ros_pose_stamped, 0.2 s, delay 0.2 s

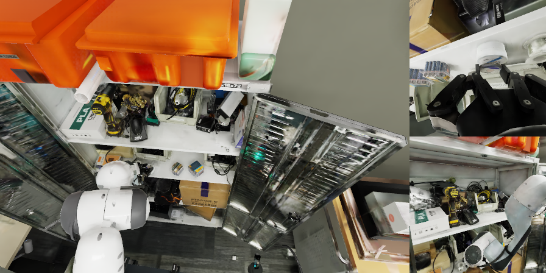R 693 193 51, 63 -30 -71, 42 91 -1, 42. Camera 153 -236 1122, 61 10 -79, 17 -99 0
pose: {position: {x: 0.6926, y: 0.1934, z: 0.0511}, orientation: {x: 0.197, y: 0.904, z: -0.085, w: 0.370}}
gripper: {position: 0.0419}

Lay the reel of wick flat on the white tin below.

pose: {position: {x: 0.6982, y: 0.1954, z: 0.0443}, orientation: {x: 0.189, y: 0.909, z: -0.075, w: 0.364}}
gripper: {position: 0.0072}
